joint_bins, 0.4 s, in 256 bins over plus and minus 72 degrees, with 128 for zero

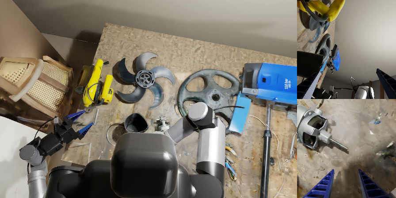R joints -84 -26 109 -124 -52 83 89, 190 -107 82, 21 -26 -94, -78 -63 0, 46. L joints 18 26 22 -96 123 69 80, 313 258 234, 71 -70 -10, 30 18 94, 103. Camera 25 -28 1323, 34 0 -94, 4 -100 1

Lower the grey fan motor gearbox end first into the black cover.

129 123 129 124 137 127 109 118 128 128 128 128 128 128 128 255
